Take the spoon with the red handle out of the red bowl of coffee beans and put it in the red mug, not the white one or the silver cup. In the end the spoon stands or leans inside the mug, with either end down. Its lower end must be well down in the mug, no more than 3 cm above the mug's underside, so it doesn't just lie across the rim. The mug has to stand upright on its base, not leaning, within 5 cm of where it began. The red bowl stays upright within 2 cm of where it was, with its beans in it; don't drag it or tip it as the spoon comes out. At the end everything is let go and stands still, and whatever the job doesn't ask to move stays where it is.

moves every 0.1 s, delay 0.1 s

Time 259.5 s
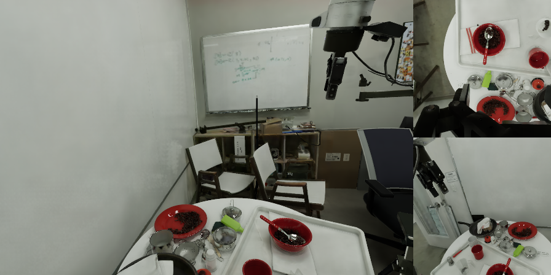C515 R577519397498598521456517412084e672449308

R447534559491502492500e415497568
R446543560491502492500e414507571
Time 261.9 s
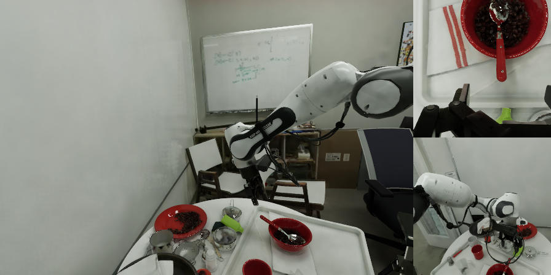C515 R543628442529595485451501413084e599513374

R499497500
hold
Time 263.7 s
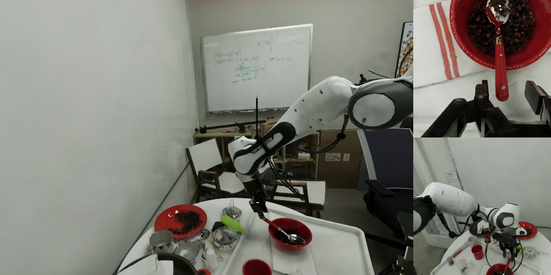C515 R547643438530594482451499413044e599520375

R505514500502499501495
R505514500
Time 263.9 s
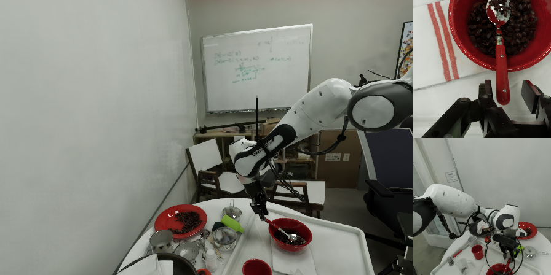C515 R548645438530594482451499413038e599521375

R504513500
R504512500
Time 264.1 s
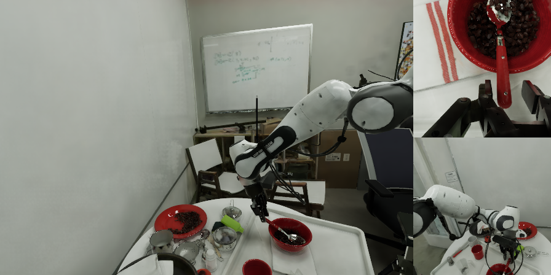C515 R548646438530594482451499413038e599522375

R504511500
R503507501503499501462
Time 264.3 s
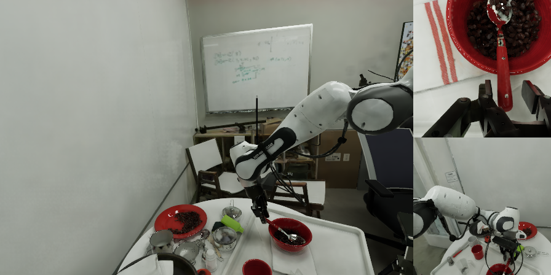C515 R549648438530594482451499413038e599522375

R502503502503499501462
R501501502502499501465
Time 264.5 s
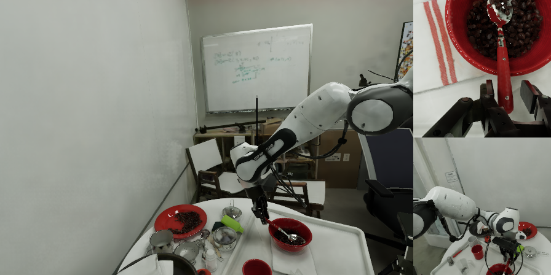C515 R549649437530594482451499413035e599523375

R502500502502499501475
R502500502502499501483
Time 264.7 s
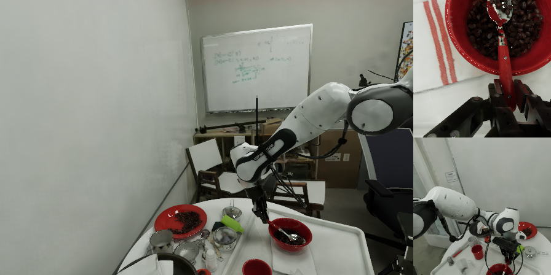C515 R549649438529594482451499413017e599523375

R502500502502499501483
R502500502502499501483
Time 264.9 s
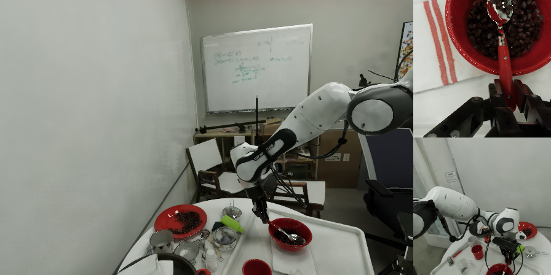C515 R549649438529594482451499413017e599523375

R501500502
hold
R502500501
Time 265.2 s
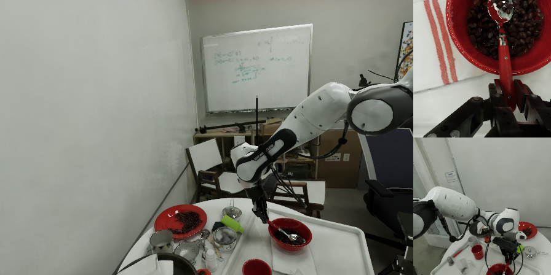C515 R549649438529594483451499413017e599523375

R502499500
R503499500
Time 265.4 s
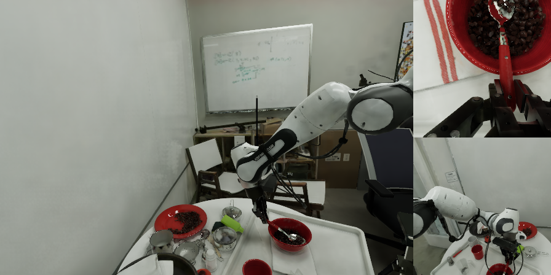C515 R548649438528594483452499412017e599522375

R503499500
R502499500
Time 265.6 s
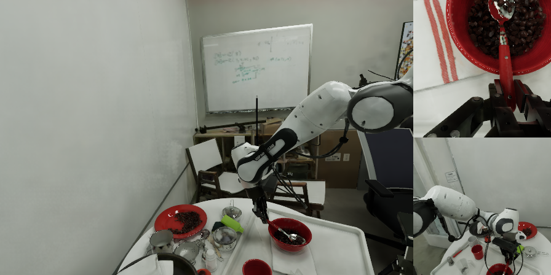C515 R549649438528595484452499412017e599521375

hold
hold
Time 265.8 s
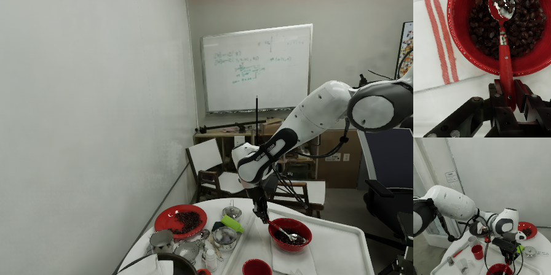C515 R549649438528595484452499412017e599521375

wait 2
R499486500501501501490
R498473500502501502490
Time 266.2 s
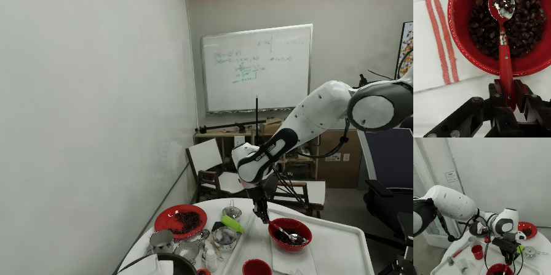C515 R549649438528595484452500412017e599520375

R496454498504500506490
R496440494505500508490
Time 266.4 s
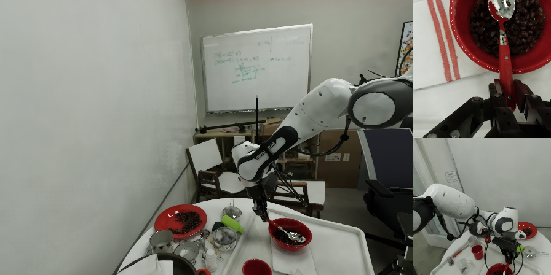C515 R548646439527595486452500412017e599517375

R492432484505500510490
R488429475505500511490
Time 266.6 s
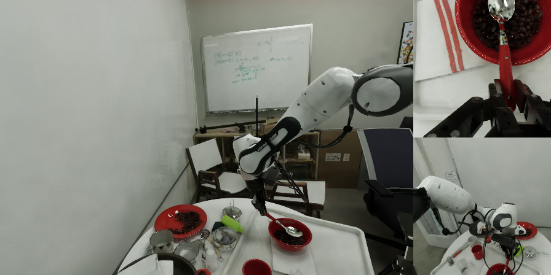C515 R546638440522597489452501412017e600509374

R480436462505499513490
R473444454506499514490
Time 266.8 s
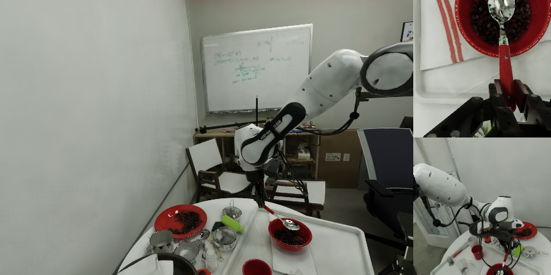C515 R543628438517598492453501412017e602499371

R472459450506500513490
R473471450505501512490
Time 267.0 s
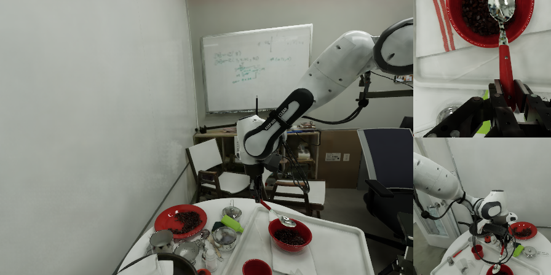C515 R539620433510599496455501411017e604489367

R475479454504501512490
R475483458504502512490
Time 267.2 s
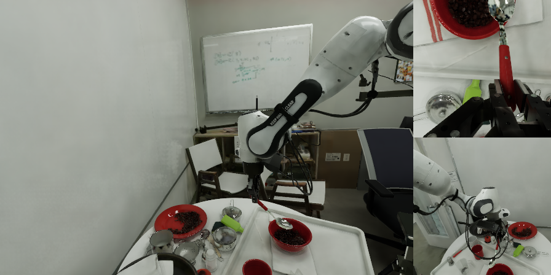C515 R534616426504600500457501410017e606483363

R475483461504502512490
R475483463504502512490
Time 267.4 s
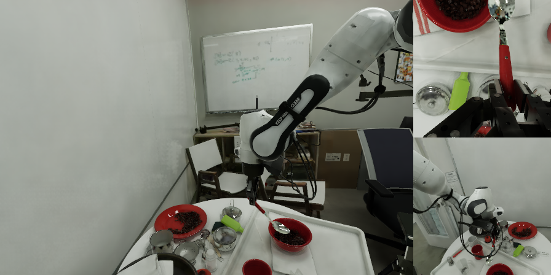C515 R530614420498600502458501409017e606479360

R473482463504502512490
R472482463505502512490
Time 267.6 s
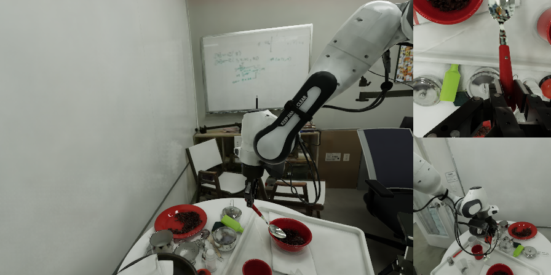C515 R526612414492600505459501409017e607476357

R473483464505502512490
R472483463504502512490
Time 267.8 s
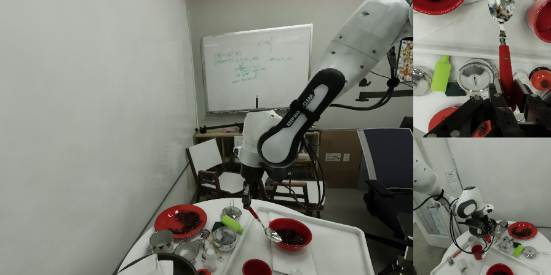C515 R522610408486599508459501409017e607474354

R473484463504502512490
R474485467504503512490
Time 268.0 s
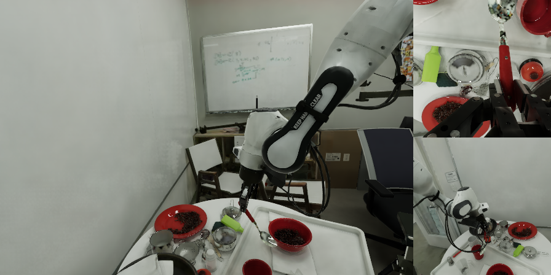C515 R518608402480597510460501408017e607472351

R481488477503503509490
R484489481502503508490
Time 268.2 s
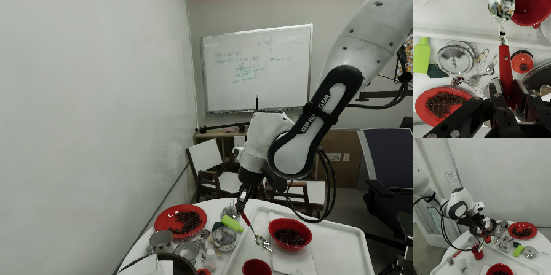C515 R514606396474596512461501408017e607471349

R486490487502503507490
R487491489502504506490
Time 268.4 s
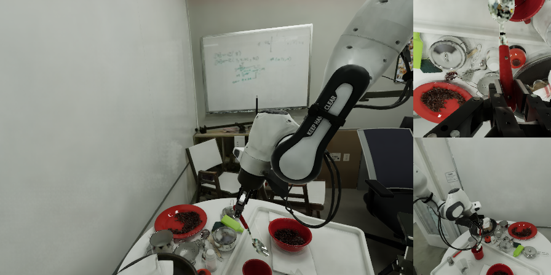C515 R512605393470595513461500408017e607470347

R488492490502504505490
R488493492502503504490
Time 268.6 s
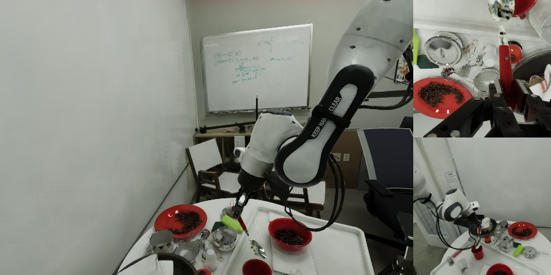C515 R511604390468594514461500408017e607470346

R489493495501503504490
R490493497501503504490
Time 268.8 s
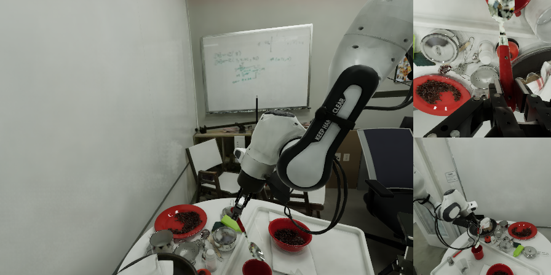C515 R510604388466593515461500408017e606470344

R491494499501503503490
R491494499501503503490
